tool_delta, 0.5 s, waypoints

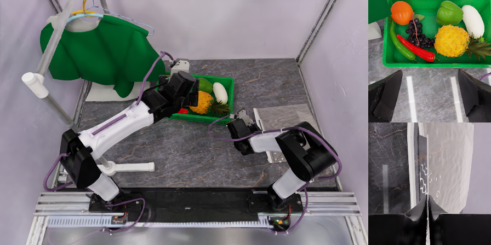R 320 909 456, 59 50 63, 62 -79 5, 1. L -32 698 525, 12 55 83, 99 -2 -13, 84. Camera 942, -3 87 50, 100 3 0

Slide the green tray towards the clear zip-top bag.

R501497501503500501499 L500500500499500500500
